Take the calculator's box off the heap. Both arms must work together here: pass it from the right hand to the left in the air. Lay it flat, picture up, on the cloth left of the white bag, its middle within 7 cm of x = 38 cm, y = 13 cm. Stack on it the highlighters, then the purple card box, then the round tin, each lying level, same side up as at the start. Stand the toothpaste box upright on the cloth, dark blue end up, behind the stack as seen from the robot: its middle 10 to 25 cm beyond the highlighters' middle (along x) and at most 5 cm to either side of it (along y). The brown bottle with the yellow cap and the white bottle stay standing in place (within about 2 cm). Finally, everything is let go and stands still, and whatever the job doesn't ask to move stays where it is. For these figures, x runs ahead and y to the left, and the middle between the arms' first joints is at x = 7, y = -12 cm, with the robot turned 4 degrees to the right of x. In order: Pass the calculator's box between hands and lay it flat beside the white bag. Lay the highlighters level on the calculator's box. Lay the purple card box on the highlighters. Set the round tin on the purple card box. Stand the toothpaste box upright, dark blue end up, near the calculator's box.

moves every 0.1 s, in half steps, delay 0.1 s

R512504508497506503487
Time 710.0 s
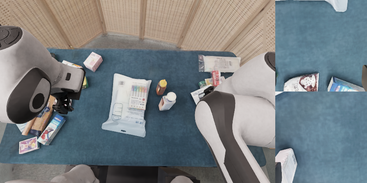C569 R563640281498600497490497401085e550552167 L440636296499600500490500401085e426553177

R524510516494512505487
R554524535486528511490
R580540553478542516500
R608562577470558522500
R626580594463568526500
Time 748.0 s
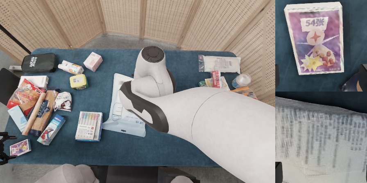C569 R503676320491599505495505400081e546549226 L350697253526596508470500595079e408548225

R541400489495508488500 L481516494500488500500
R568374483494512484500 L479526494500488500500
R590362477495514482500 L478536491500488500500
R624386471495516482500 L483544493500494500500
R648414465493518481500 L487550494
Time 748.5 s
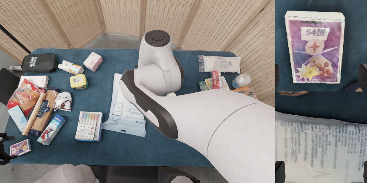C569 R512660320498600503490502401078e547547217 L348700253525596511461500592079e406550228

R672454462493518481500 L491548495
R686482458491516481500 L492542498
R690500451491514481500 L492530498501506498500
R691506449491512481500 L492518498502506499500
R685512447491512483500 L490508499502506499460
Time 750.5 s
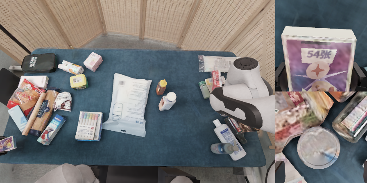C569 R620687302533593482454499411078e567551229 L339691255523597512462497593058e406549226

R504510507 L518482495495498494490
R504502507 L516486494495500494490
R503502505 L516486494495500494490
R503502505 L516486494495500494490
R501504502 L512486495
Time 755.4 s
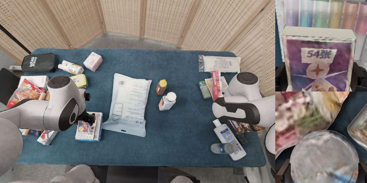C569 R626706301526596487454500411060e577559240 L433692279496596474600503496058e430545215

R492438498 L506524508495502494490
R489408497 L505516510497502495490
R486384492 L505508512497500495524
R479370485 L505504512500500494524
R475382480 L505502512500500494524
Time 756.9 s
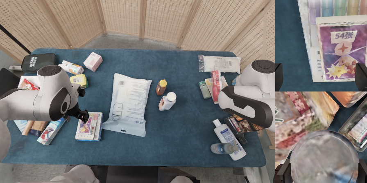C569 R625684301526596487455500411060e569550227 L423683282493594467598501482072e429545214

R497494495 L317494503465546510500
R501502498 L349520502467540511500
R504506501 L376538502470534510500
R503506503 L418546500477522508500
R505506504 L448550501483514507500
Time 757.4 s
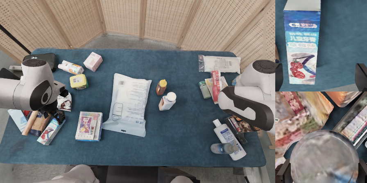C569 R624682300526596487455500411060e568549225 L395685283479587455590500457072e426546226

R505506504 L468538503492508506500
R505506504 L476522503496506505500
R505506506 L479508502498504506500
R505504506 L479496502
R505504506 L480492502
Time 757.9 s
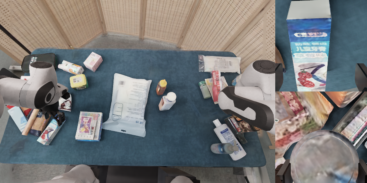C569 R624682299526596487455500411060e568549225 L393691283478585453589498455072e424548235

R505504506 L480492502
R504502507 L481494501
R504500507 L484494499
R502500507 L489496497
R501500504 L495496496
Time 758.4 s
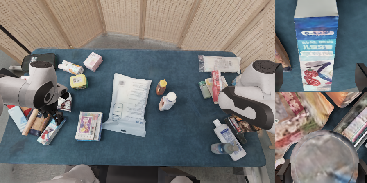C569 R624683300525596487454500411060e568550225 L391690283476585453588499453072e424548235

hold
hold
hold
hold
hold
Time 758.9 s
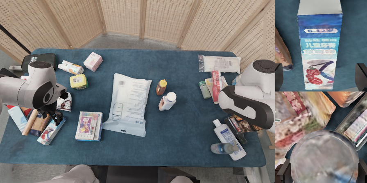C569 R625683300526596487455500411060e568550226 L390690283475585453589500454072e424548235

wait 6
L503500497
L503500497
L501500496
hold
hold
hold
hold
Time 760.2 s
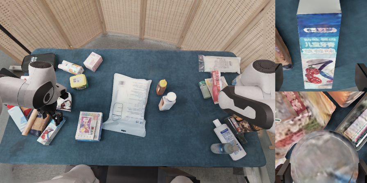C569 R624683300526596487455500411060e568550225 L390690283475585453589500454072e424547235

hold
R487488500501492498490 L498502499
R474478503501484498490 L498504499
R441452503501464498490 L494510498500502500500
R413426503501448498490 L492518500
R379394501501428498490 L490530499501504498500
R354372498501416498490 L489542501
R337360493501408498490 L489556503
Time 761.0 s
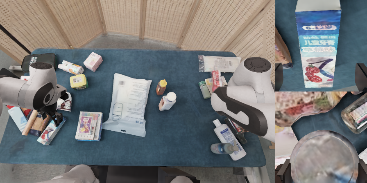C569 R612676304528596495482500402060e562547218 L390690282474584453588500452072e424548235

R333356485501406498490 L491568503
R331366478499404498490 L490574505
R330380476498402499490 L492576506
R324410474498398499490 L491572508
R319434477498396499490 L489566507
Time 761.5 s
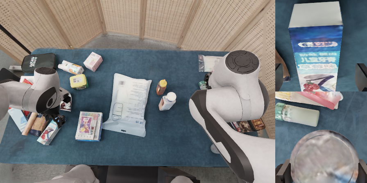C569 R581653308527595514543501410060e551545193 L390698281474584453587500451072e423550241

R313462475496392501490 L488552511
R308480478496390501490 L488542513
R307492481496388501490 L487530515
R305496487498386501490 L487524517
R307498490499386504490 L486520519504500499460
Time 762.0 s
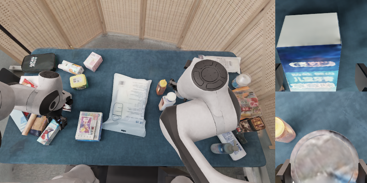C569 R545647306513595527591499459060e554547180 L390704280474584452587499451072e422552246

R308500492499386504490 L486520519504500499460
R312512487499390504490 L487520517502498499460
R313526483497392503490 L488518513502498501460
R315542476496396501490 L491512510500498500460
R317556470496398501490 L493508508500500500461
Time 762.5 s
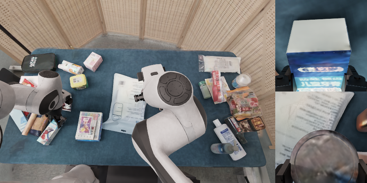C569 R509648302492595530595499530060e560546186 L389704281474585454587500451039e421552247

R319566464496402501490 L490488512500500500462
R320572460496404501490 L488470517500500500462
R318576458498404499490 L484438526501500498462
R318576458498404499490 L482410526
R316578459498404499490 L485398521
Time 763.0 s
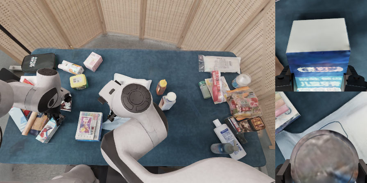C569 R472662290475595516553500585060e552545203 L387701285472585454587502452038e422551245

R315578461500404500490 L491396516
R324578468500410500490 L503418505498500493490
R333578472500416500490 L509442497496500493490
R362576481500434500490 L514464489497500491490
R389572487498448499490 L517478486495500490490
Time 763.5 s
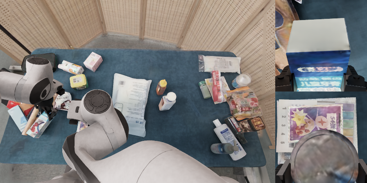C569 R444675281471596501500499600060e533549216 L383689289471585455587505452038e423549239

R426566496496468499490 L517484486495500490490
R453558505496482501490 L517484486495500490490
R470548508498492501490 L517484486495500490490
R478542510 L514484489496500493490
R481530509 L508486494
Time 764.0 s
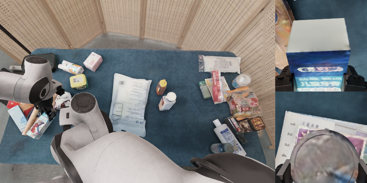C569 R436686279472596497486499599060e522554223 L385689288473585454588501452038e423548238

R481522507 L505490497
R482510505 L504496499
R484504506
R484498506497500503525 L502504499
R486498506497500503525 L501504498
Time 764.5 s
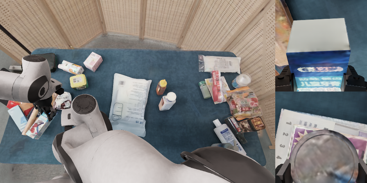C569 R436689280473596497486499599060e520556224 L386687288475585453587500452038e423548236

R486496504497500503525 L499504498
R487496502497500503519 L499504498
R494482498498500501511 L499504498
R501468496 L499504498
R520442498
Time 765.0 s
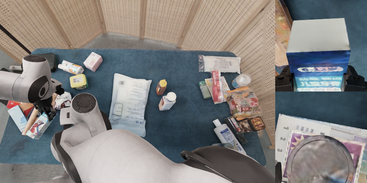C569 R434688281471596497486499599085e521555224 L386687288475585453587499451038e423548236

R540418499
R581402510
R618398519
R663406528
R691418533
